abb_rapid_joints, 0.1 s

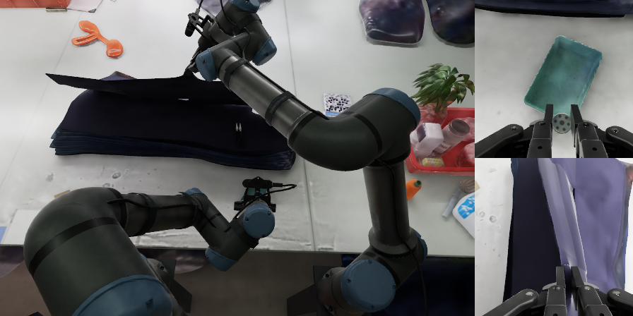R joints -50 -126 -61 -59 120 -39, 637 215 313, -4 61 -79, 99 -8 -10, 9. L joints -136 -94 -144 -10 111 -43, 264 -25 78, 50 0 -87, -1 -100 0, 18. Camera -110 28 1009, 51 1 -86, 4 -100 1
T_ROB_R: MoveAbsJ [-50.3,-125.7,-60.9,-59.1,119.9,-38.5], vmax, fine, tool0;
T_ROB_R: g_MoveTo 8.8;
T_ROB_L: MoveAbsJ [-136.1,-94.0,-144.2,-9.9,111.2,-42.5], vmax, fine, tool0;
T_ROB_L: g_MoveTo 18.3;

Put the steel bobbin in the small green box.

T_ROB_R: g_MoveTo 0.0;
T_ROB_L: MoveAbsJ [-131.4,-100.5,-142.1,-3.9,109.2,-38.0], vmax, fine, tool0;
T_ROB_L: g_MoveTo 0.0;
